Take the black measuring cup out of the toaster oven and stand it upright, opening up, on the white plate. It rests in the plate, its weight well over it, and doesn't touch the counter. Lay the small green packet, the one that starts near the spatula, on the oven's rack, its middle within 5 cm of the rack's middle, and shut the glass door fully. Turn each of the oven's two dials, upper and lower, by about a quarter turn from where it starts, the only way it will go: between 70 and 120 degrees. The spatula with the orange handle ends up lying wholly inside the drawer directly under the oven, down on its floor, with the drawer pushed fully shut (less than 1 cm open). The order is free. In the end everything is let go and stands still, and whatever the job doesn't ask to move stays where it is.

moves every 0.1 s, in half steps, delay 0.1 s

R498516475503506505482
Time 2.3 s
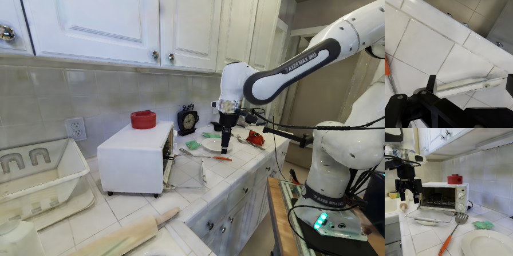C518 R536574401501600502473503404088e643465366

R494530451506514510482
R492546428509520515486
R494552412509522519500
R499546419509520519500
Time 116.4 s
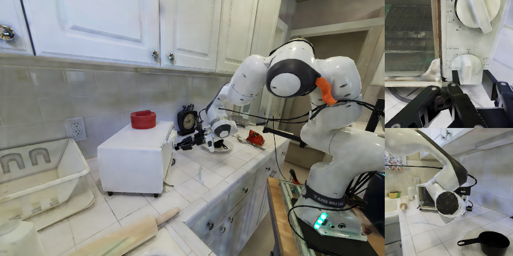C518 R478596453408539502502499600035e569488371

R499488496
R503490497
R503494497
R505498497
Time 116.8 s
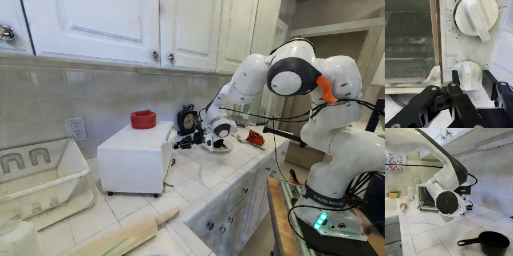C518 R477595453407538502502500600035e570488372

R503500495
R503502495
R503502495
R505502497
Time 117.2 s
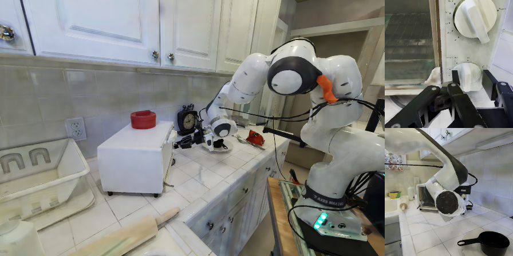C518 R477594453407537502502501600035e570487372

R505502497
hold
hold
hold
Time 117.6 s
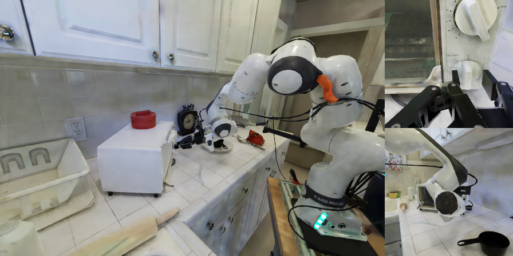C518 R478595453407537502503501600035e571487372

hold
R501500498502498499465
R501500498502498499465
R500500500502498499469
R500500500500498500479
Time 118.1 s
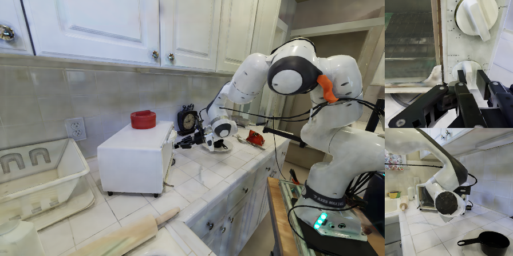C518 R478595453407537502502501600018e571487372

R501500504501500498485
R501500504501500498485
R501500504501500498485
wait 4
R501500504457518499490
R501500504413536500490
R501500504378550501490
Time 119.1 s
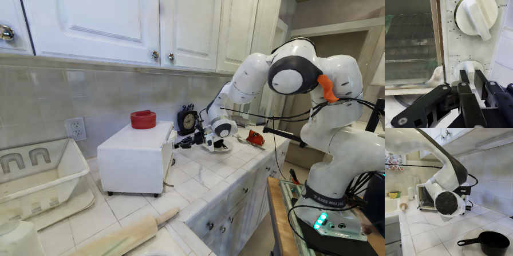C518 R478595452407537501505510599015e571487373

R498500506361558501490e518486527
R498500506353560501490e515488522
R498500508349562500490
R498502508345564499490
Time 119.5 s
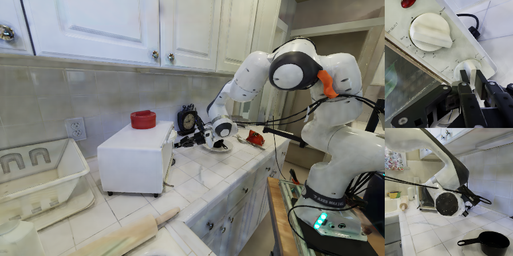C518 R478594452407536500527568568014e573485376

R497502510343566498490e509494515
R497502510387548497490e502498507
R496504509431532496490
R496504509464518497490
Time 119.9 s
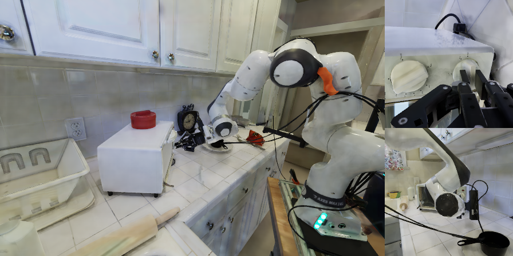C518 R478594452407536500536593504014e575484378

R496504509483510495490
R496504509491508496490
R496504509493506496490
R496504509495506495490
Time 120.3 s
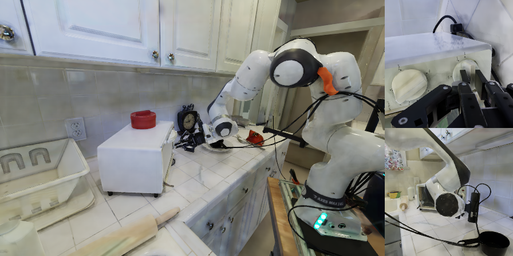C518 R478594452407536500536593493014e575484378

R496504509497504495490
R496504509
R496504509
R496504509
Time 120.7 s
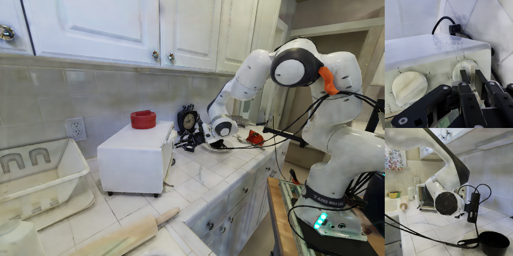C518 R478594452407537501537593490014e575484378

R496504509
R496504509
R498504508504500499520
R500502508507498498520
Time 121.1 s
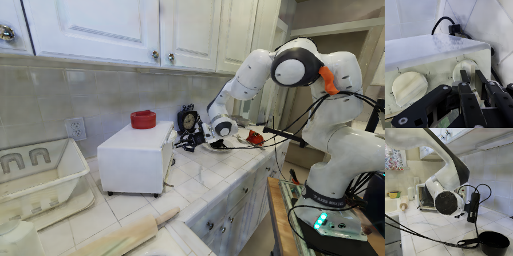C518 R478594452407537501537592490014e575483378

R510498509515496498519
R518494501520490501510e497502481
R532488496531486502500e504494476
R546486489537482501500
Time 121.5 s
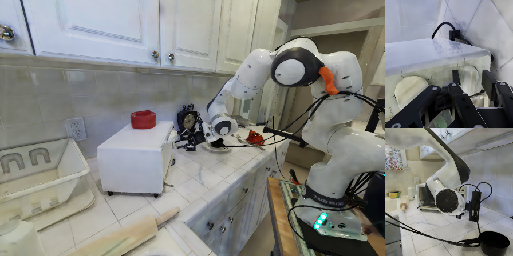C518 R479593454408539504538592495034e575483377

R559462480532480502500
R568434477524482504500
R573402474515486506500
R576382470506490508500
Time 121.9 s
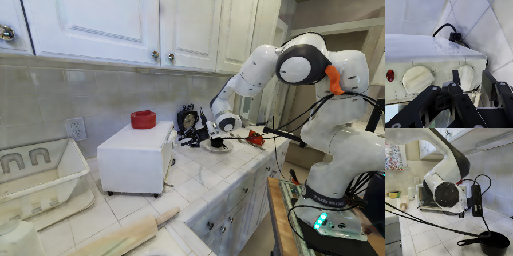C518 R486588456409541504542590512034e580480375

R559410466501494511500
R540444459497494512500
R526482457497492510500
R517504459498492506500
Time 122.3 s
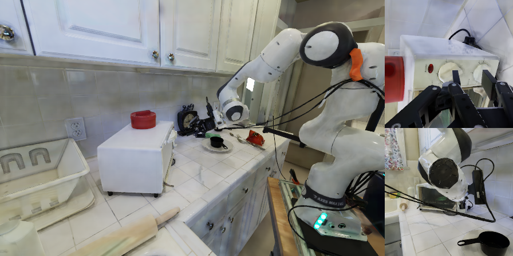C518 R492574457408539505540591514034e596470379

R510512463499492504500
R507514467499492502500
R505510474499494502500
R504502485
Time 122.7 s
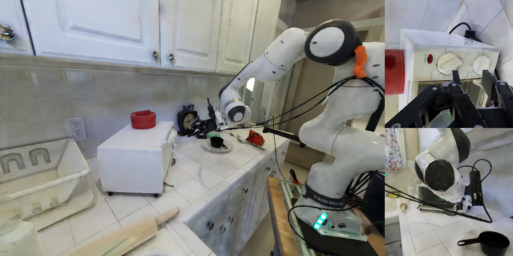C518 R494576454408539503539591514034e600469380

R503496495
R502492501
R501494502
R499496502
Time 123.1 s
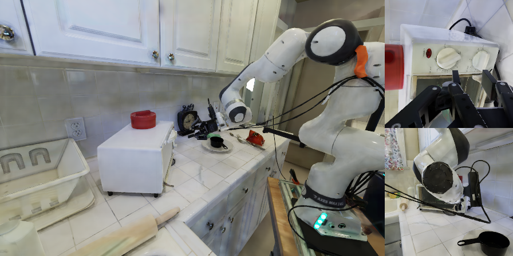C518 R494576452408538502538591515034e600469380

hold
hold
hold
hold
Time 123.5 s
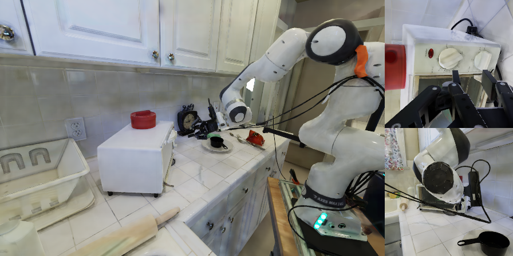C518 R494575452407537501537592515034e601469381

hold
hold
hold
hold
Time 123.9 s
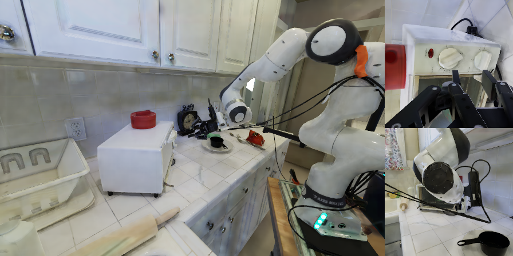C518 R494575452407537501537592515034e601469381

hold
hold
hold
hold
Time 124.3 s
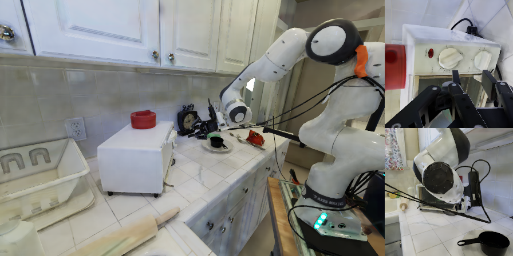C518 R494575452407537501537592515034e601469381

hold
hold
hold
hold
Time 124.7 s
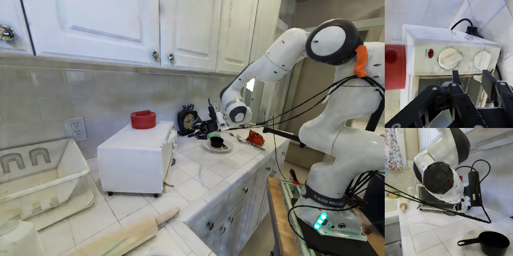C518 R494575453407537502537592515034e601469381

done
